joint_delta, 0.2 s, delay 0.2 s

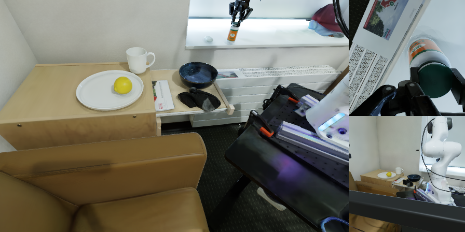R joints -18 39 -15 -93 12 132 58, 597 -354 182, 1 0 -100, 99 -13 1, 39. Camera 103 629 498, 47 -50 -72, -69 -72 5

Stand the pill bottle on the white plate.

R553358497452445407501461
